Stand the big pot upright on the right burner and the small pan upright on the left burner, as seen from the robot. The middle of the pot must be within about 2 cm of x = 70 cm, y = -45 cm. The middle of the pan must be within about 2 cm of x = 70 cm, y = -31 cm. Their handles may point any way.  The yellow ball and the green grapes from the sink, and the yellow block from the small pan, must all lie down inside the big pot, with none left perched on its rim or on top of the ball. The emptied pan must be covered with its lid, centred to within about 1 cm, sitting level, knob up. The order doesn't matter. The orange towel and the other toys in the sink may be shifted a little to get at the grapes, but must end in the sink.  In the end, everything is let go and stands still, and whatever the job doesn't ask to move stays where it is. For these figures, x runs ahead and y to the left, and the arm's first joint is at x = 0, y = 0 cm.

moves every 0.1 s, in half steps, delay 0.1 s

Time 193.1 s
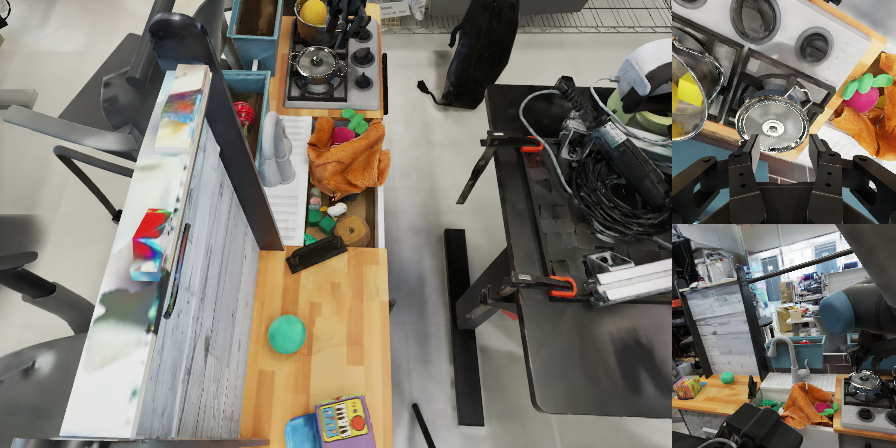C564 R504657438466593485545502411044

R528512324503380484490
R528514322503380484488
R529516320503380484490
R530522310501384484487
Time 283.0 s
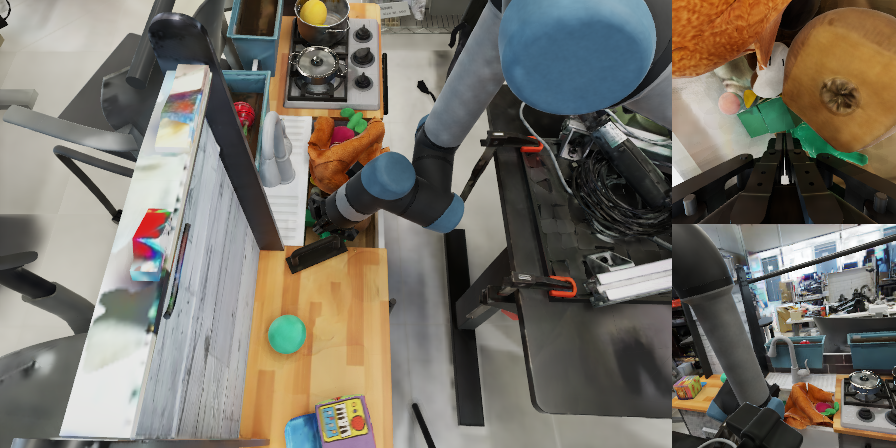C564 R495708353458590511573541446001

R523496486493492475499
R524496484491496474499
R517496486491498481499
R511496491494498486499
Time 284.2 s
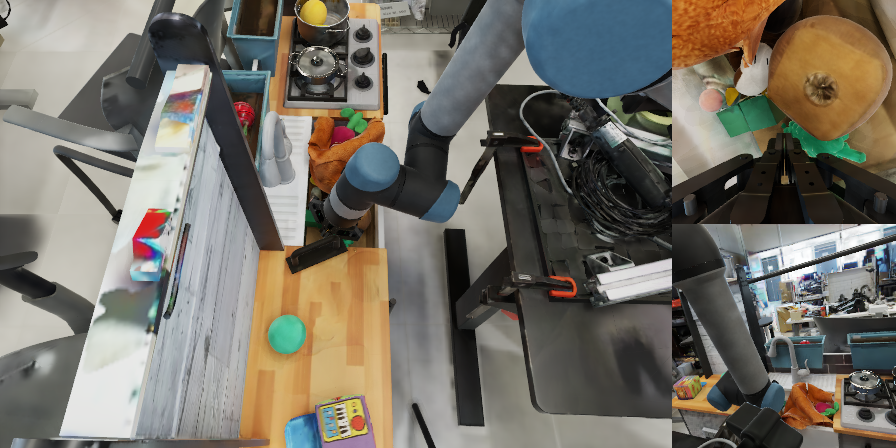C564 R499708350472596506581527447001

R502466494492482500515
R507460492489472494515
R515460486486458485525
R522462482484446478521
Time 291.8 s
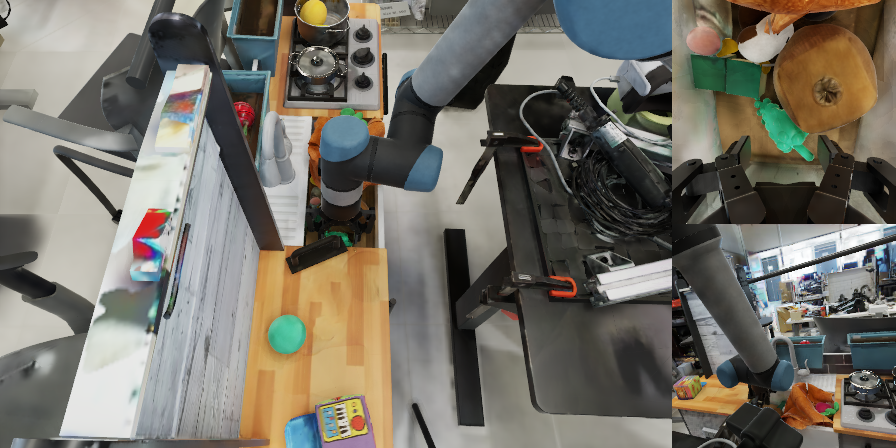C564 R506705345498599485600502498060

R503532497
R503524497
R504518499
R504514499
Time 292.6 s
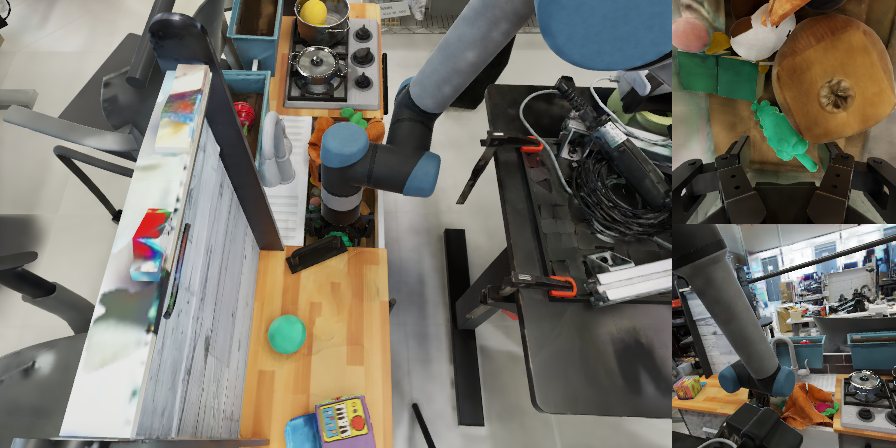C564 R506709344498599484600502498060

hold
hold
hold
hold
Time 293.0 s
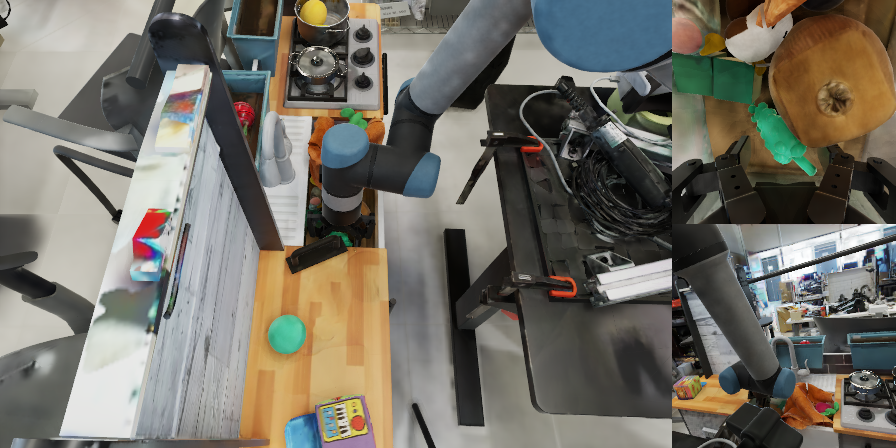C564 R506710344498599483600502498060

hold
R500496500499500502486
R500494500499500502486
R500496500500500500486
R498496499
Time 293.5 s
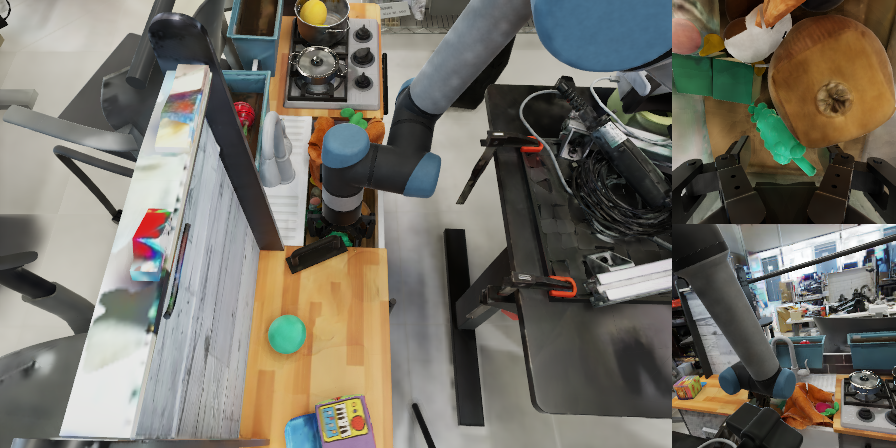C564 R507710344498599483600502497055

R498494499500500500460
R500490500500500500460
R500492500500500500460
R500492500500500500460
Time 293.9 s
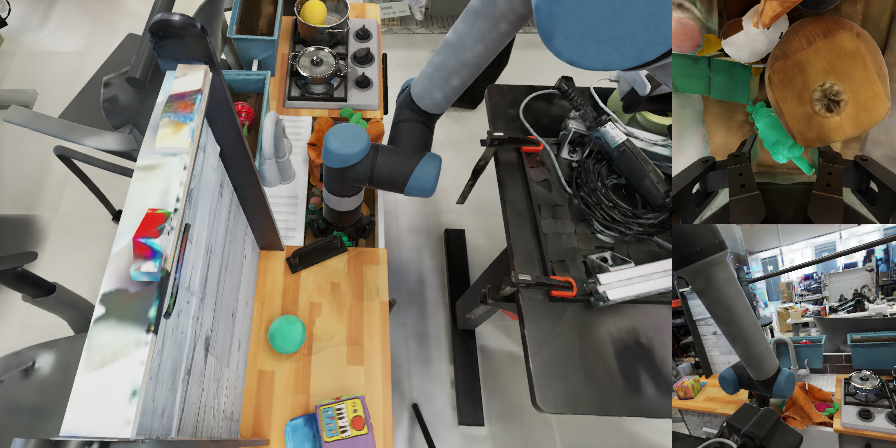C564 R507710344498599483600502497043

R500492500500500500460
R498494499500500500460
R498494499500500500461
R498494499
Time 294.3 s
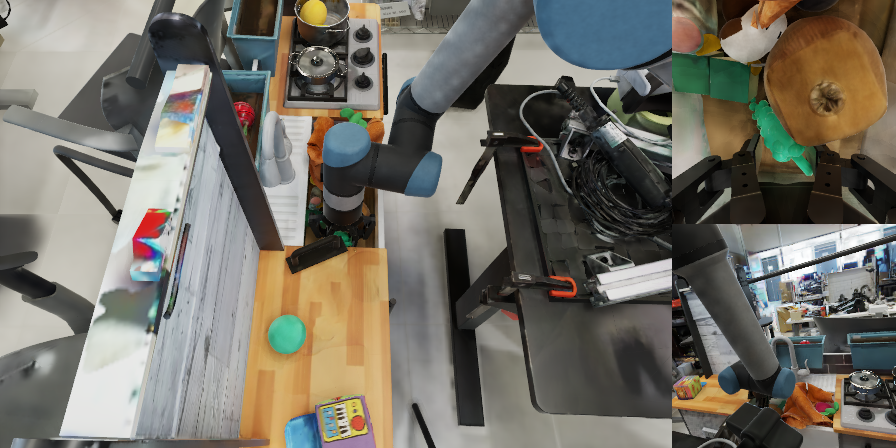C564 R507710344498599483600502497039

R498496499
hold
hold
hold
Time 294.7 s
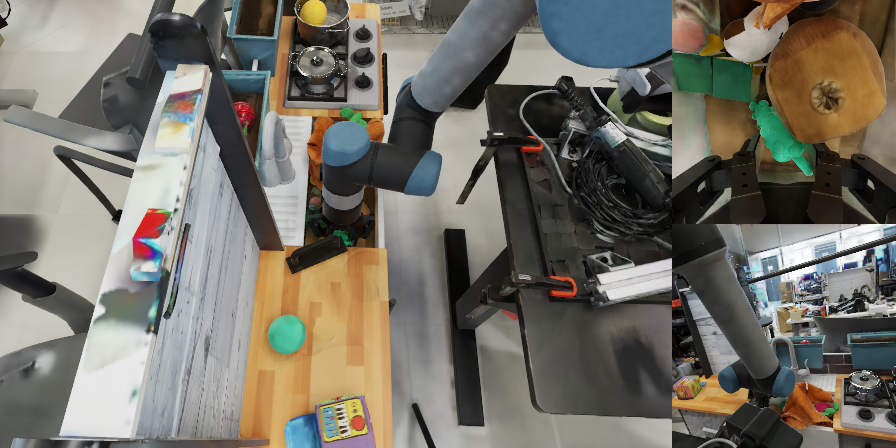C564 R507709344498599483600502497039

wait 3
R501492498
R501484496
R499474496
R499464496
R499454496
R501446496
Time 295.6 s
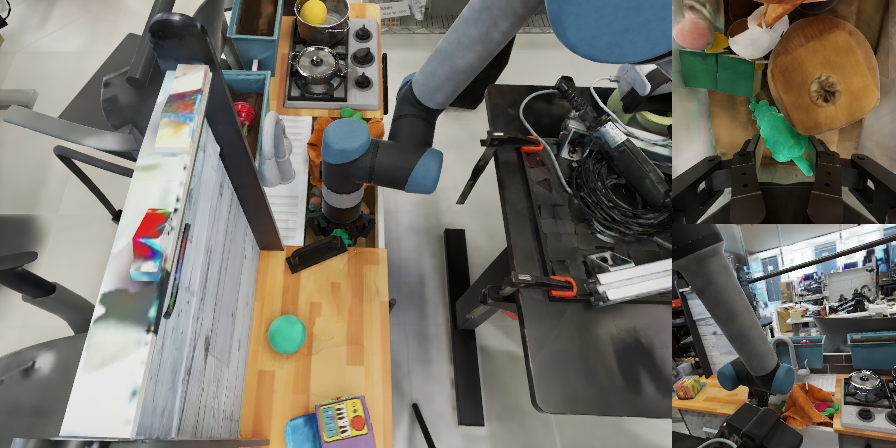C564 R507706344498599483600502497039

R503434499
R503424503
R503416505
R503412509
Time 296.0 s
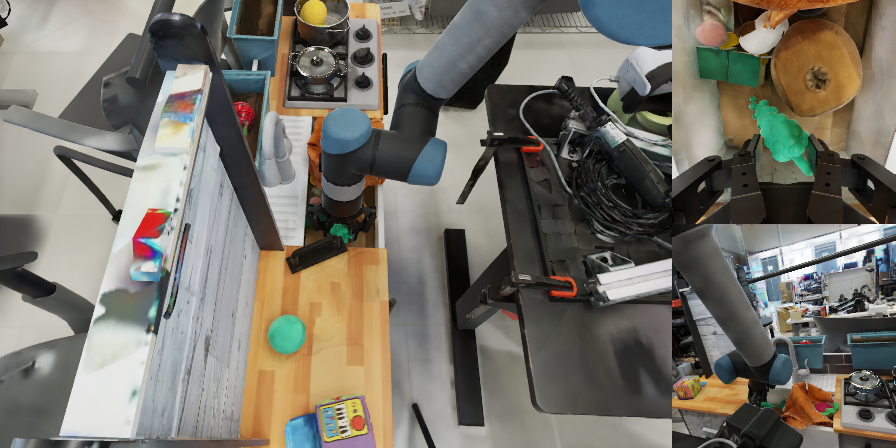C564 R507699344498599483600502497039

R503422509
R503432509
R504454508
R502470507
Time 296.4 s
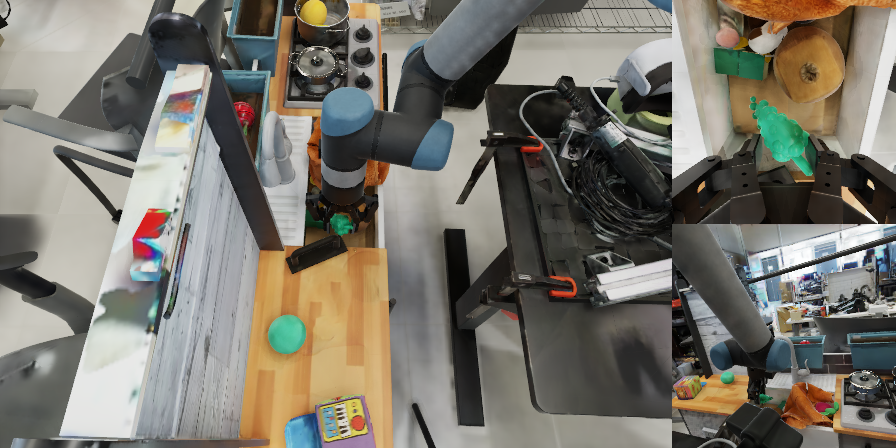C564 R507689344498599483600502497039

R503484505
R501492504
R501496503
hold
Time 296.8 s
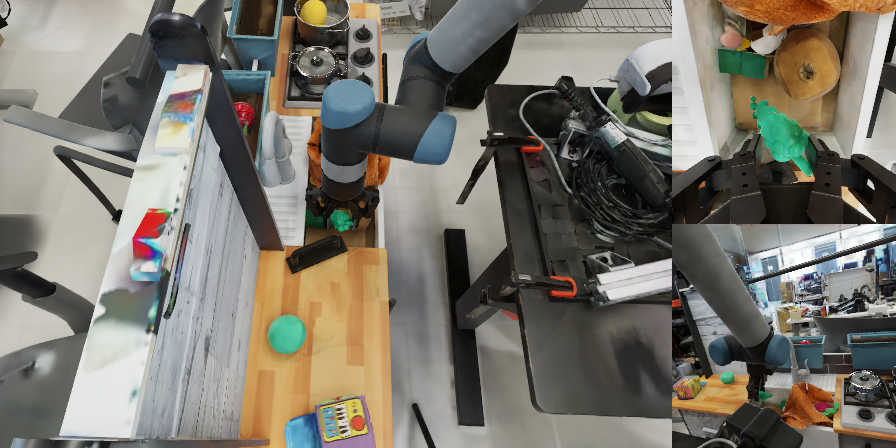C564 R507686345498599483600502497039

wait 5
R500476508
R499452516
R499416531
R499388544500502500490
R497380577494516500490
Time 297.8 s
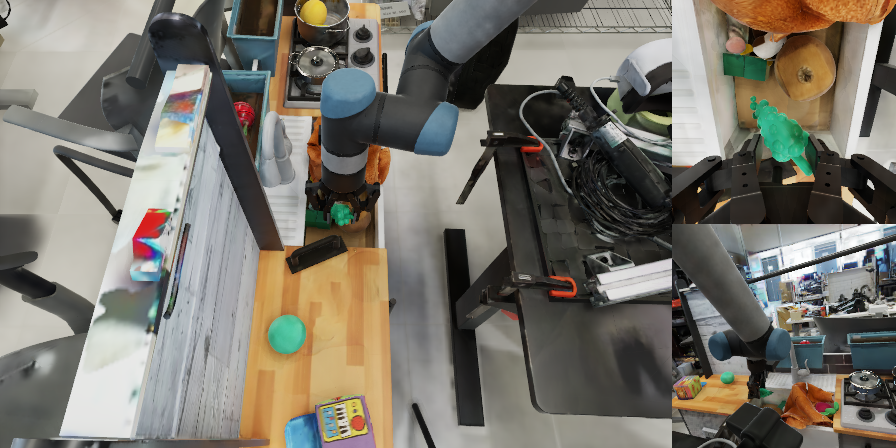C564 R507681347498599483600502497039

R498378606489532501490
R497402637483552501490
R496424660479568502490
R495442677477578501490
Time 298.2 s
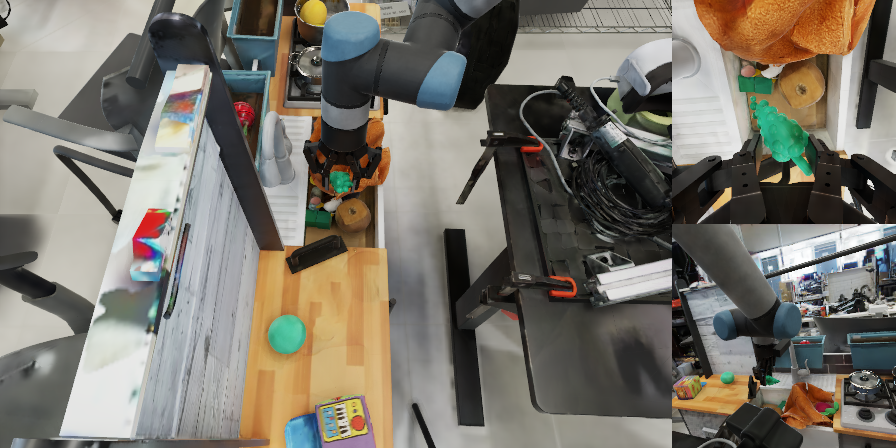C564 R506667358495598480599502486039

R494454685474584502490
R495460689472588502490
R494462693472590502490
R493464695472590502490
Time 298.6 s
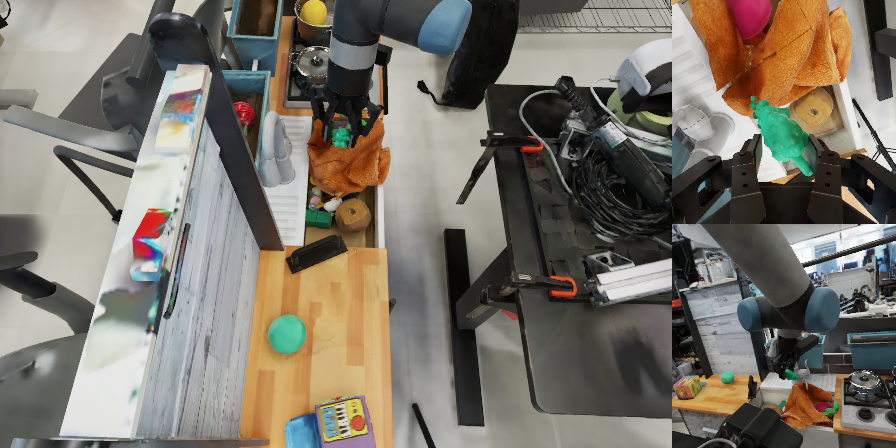C564 R506661380487595473589499454039

R493464695472590502490
R491464694472590502490
R493468695472590502490
R492470699472588502490
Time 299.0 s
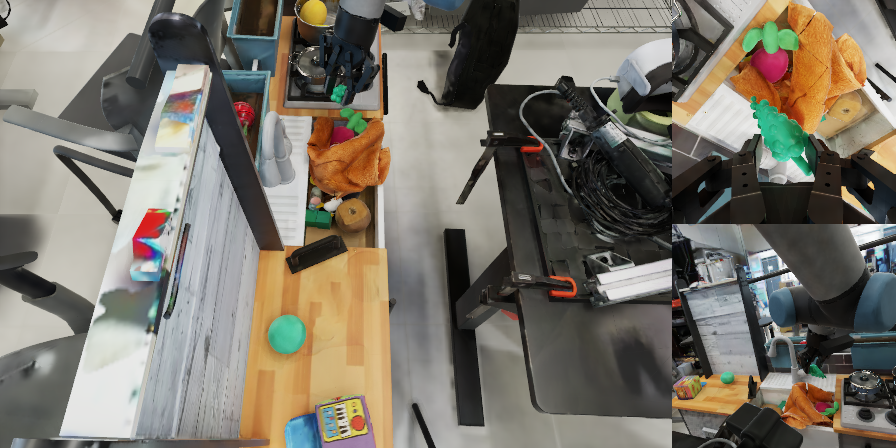C564 R505657403475592469565493425039

R493474701472586502490
R493478703475576500490
R493484703477568501490
R492492699483552501490
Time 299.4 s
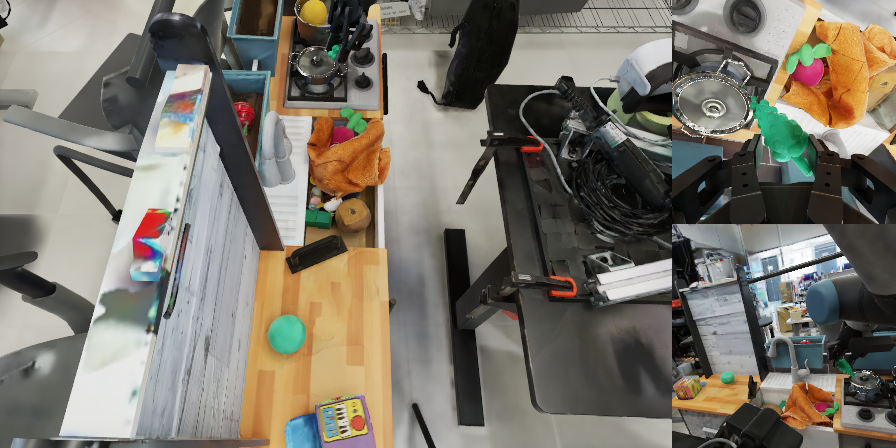C564 R504653427463588470535484408039

R491500694487540500490
R489506689492526500490
R488512685494516500490
R489516668496508499490
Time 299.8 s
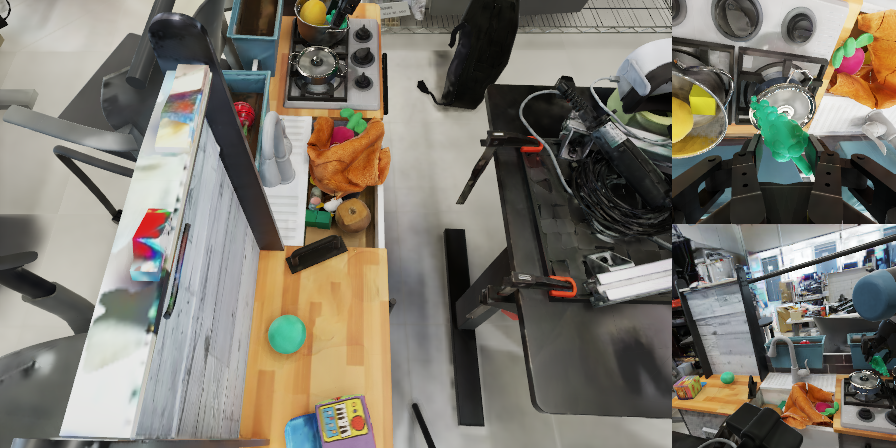C564 R503651451458586473518478404039

R491520654
R494528618
R496536585
R498532552
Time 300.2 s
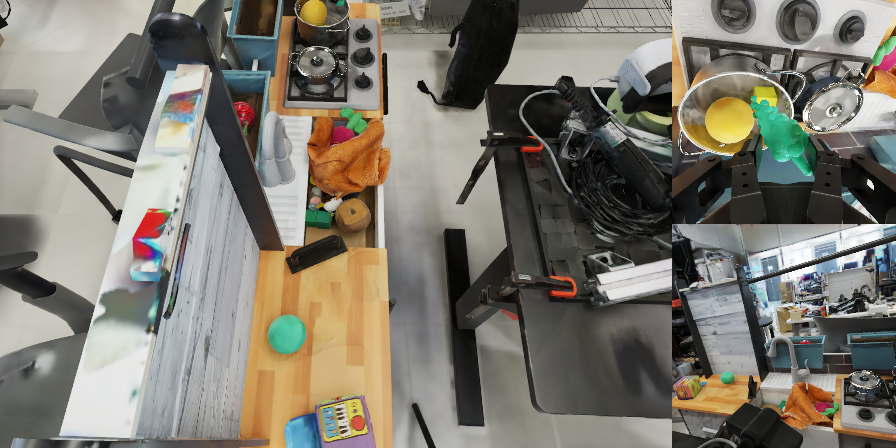C564 R502653469457586473516477404039

R499526529
R500520515
R500514506
R499510502
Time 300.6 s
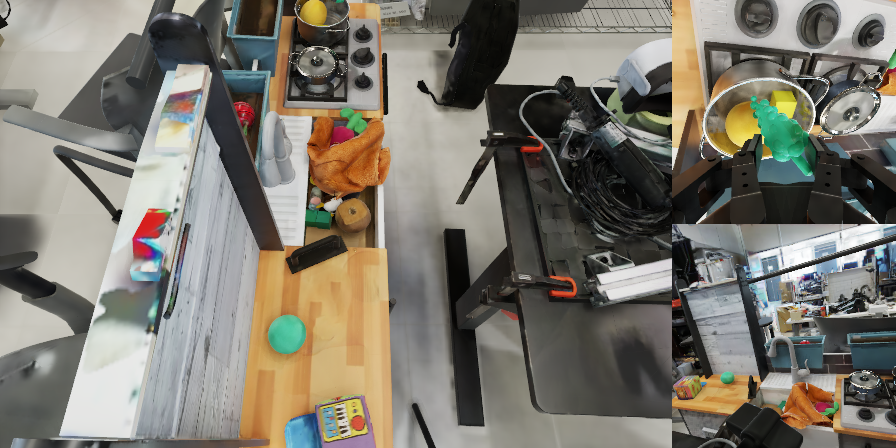C564 R502655474457586473516477404039

R498506499
hold
hold
hold
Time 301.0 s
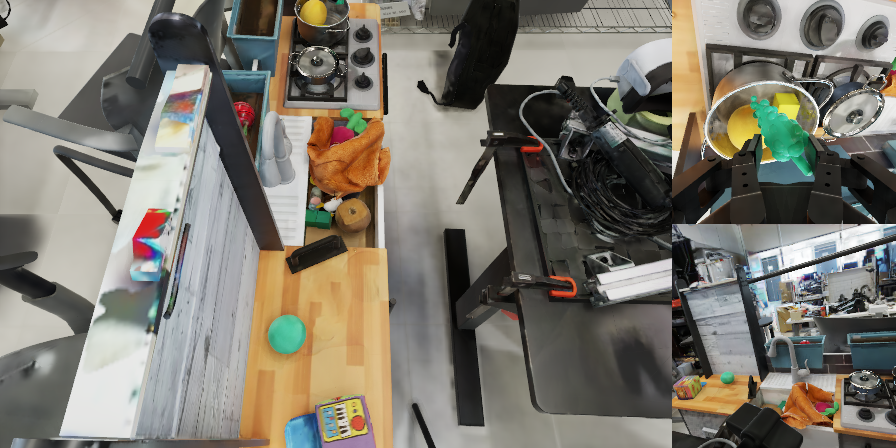C564 R502657475457586473515477404039

R499498497
R499498497
R499498497
R499498497
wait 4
R500496500
R500514500
R501532498
R501546498
R501558496
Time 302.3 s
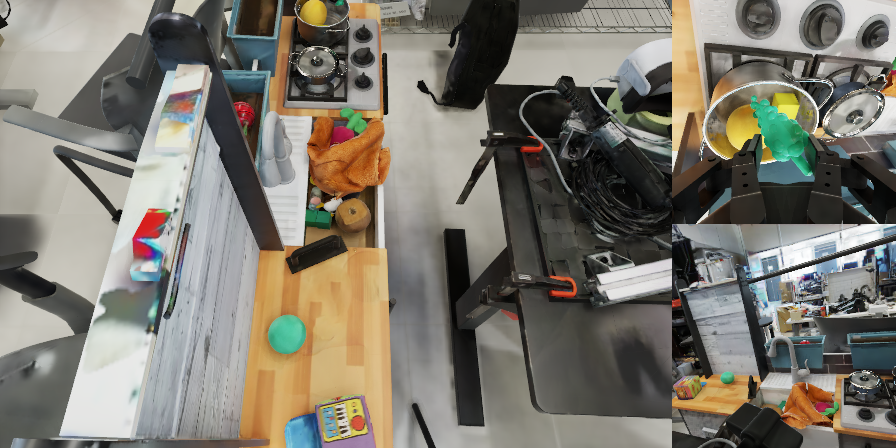C564 R501658474457586473516477404039

R503558497
R503556499
R503544499
R503532499
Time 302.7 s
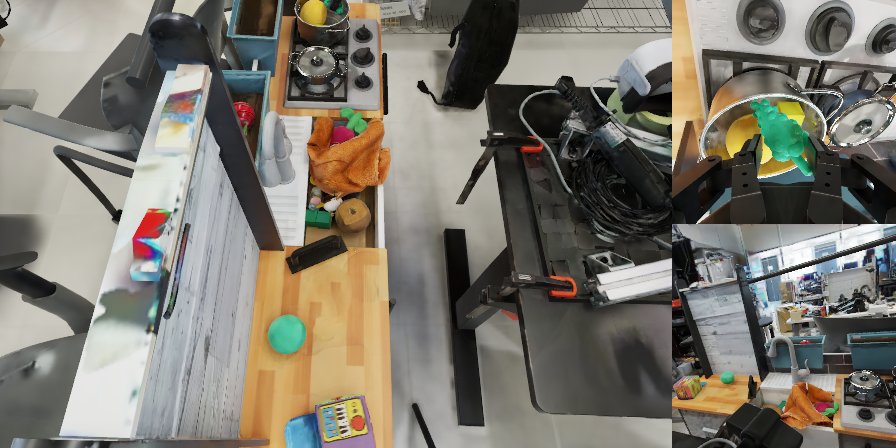C564 R501663474457586473516478404039

R503522499498500499514
R502516501498500499508
R502512501500500500508
R502508501500500500508
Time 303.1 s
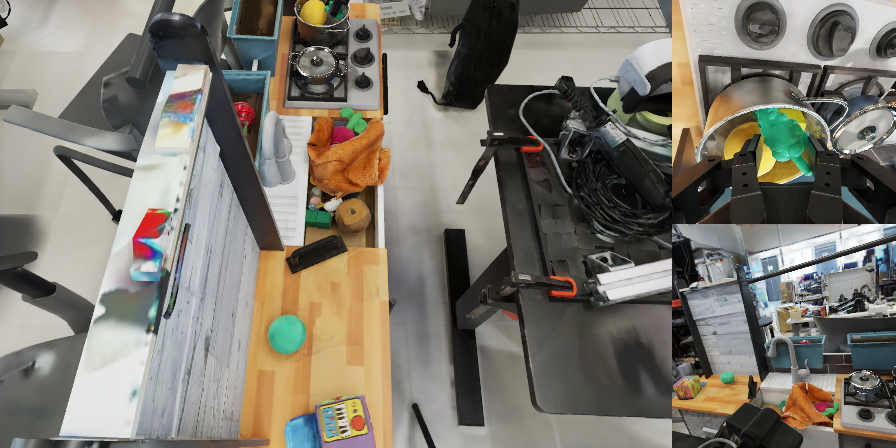C564 R502666474457586473516477404039

R501502503500500500508
hold
hold
hold
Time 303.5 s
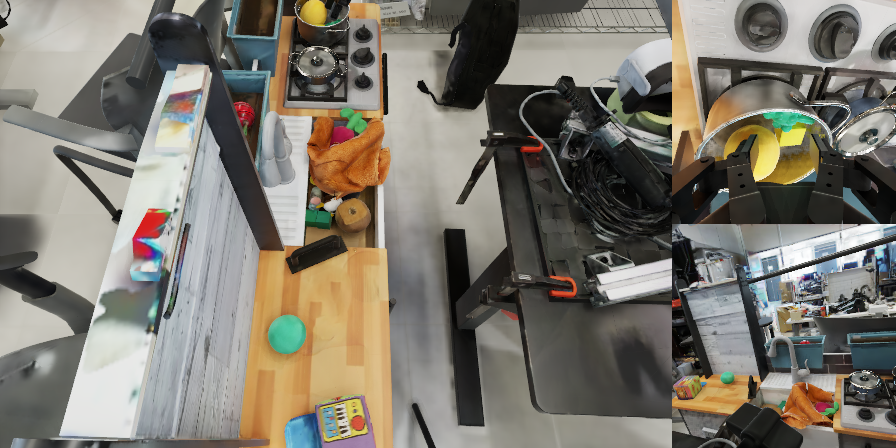C564 R502667474457586472516477404047

hold
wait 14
R502480501
R504458501
R508430502506502489500
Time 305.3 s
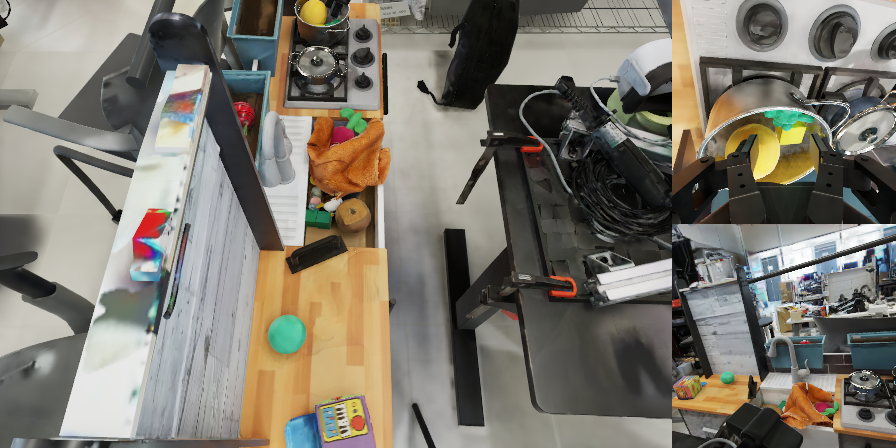C564 R502666474457586473516477404047

R510408501513504479500
R513404500523506459500
R511404499533508443500
R509412499537508436500
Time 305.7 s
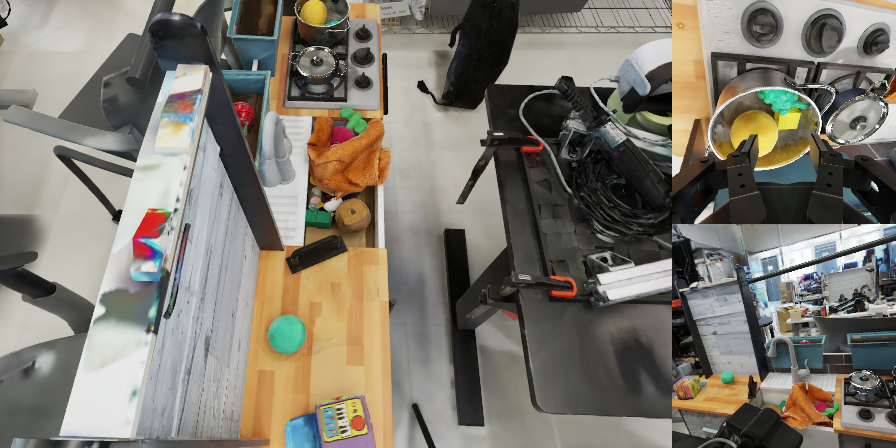C564 R503656475464591477513481403047

R507420498540508433500
R505436497534506444500
R503448497530504453500
R503466497520502469500
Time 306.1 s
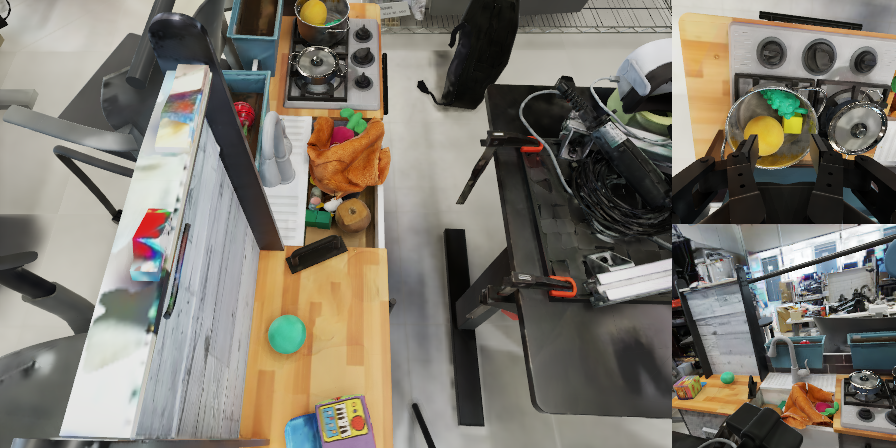C564 R504647475489599493506493400047

R501478496512502481500
R501490498507502490500
R499496497504500495500
hold
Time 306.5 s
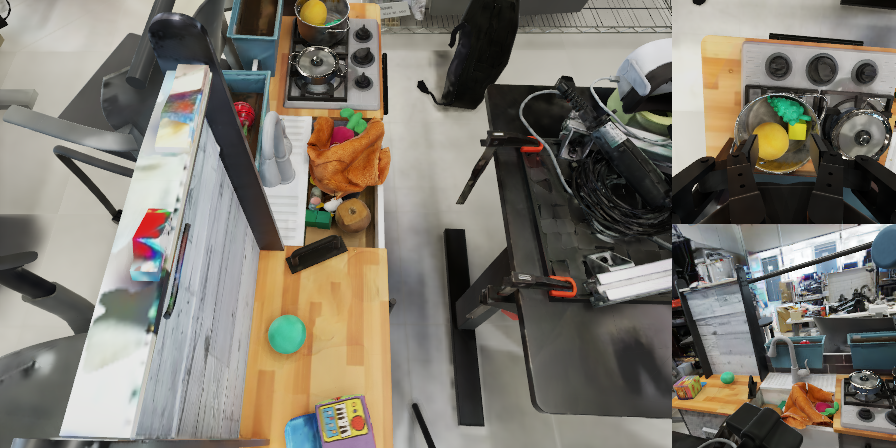C564 R504643475499600499504500400047

hold
hold
hold
hold
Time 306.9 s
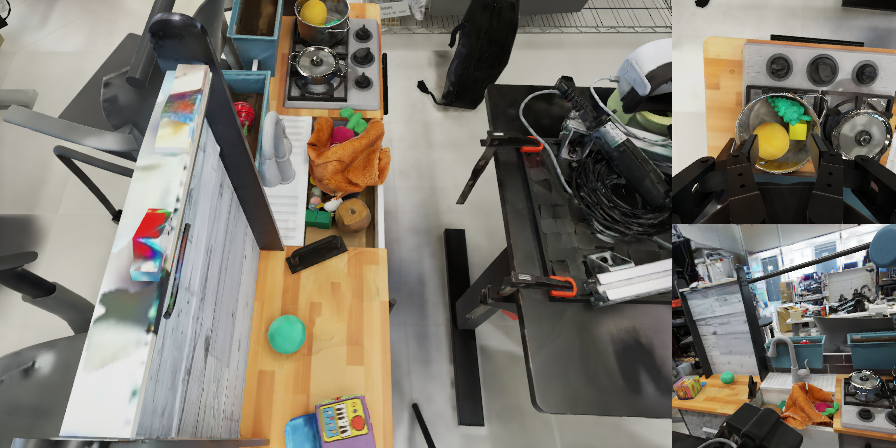C564 R504643475499600500505500400047

hold
hold
hold
hold
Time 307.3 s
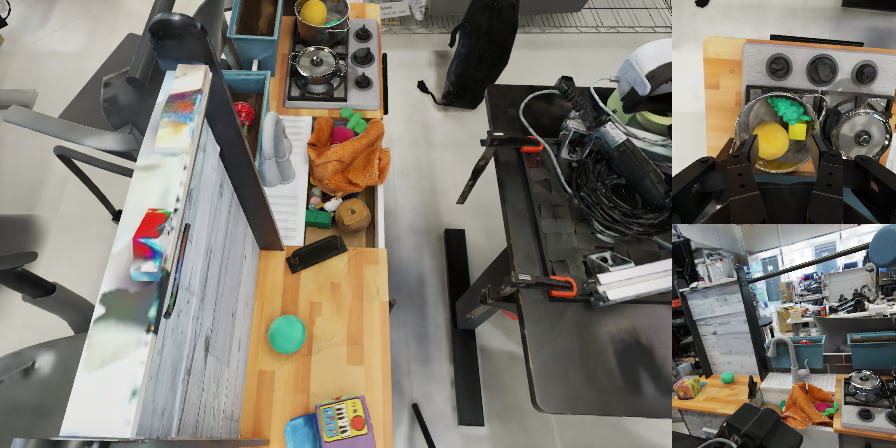C564 R504643475500600500505500400047

hold
hold
hold
hold
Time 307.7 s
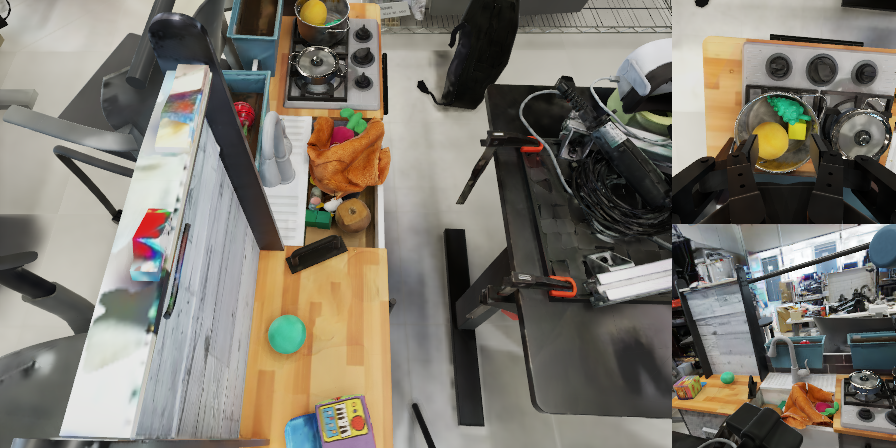C564 R504643475499600500505500400047

hold
hold
hold
hold
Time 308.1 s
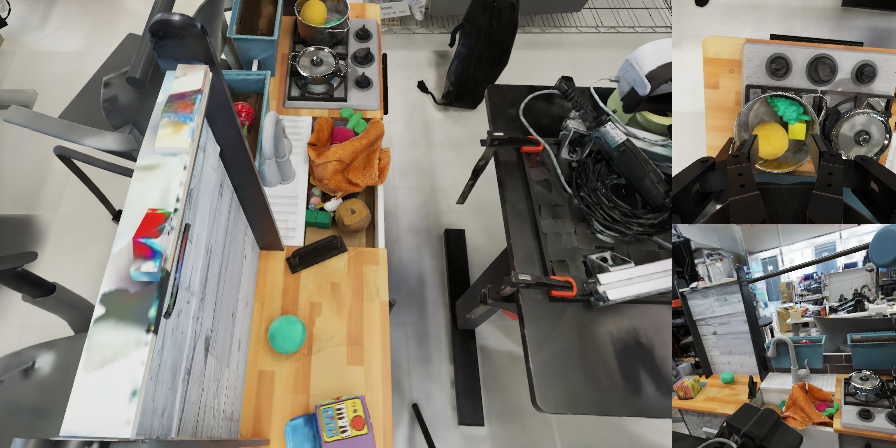C564 R504643475499600500505500400047

done
